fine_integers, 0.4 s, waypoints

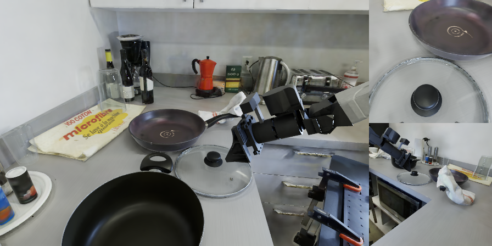R 445 64 79, 84 11 -53, 14 -99 0, 68. Camera 275 534 419, 54 -71 -45, -79 -61 2
44461,6417,7933,-26896,-1855,-14833,6817

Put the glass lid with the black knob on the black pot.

50169,7784,5214,-26924,-2050,-14507,6788
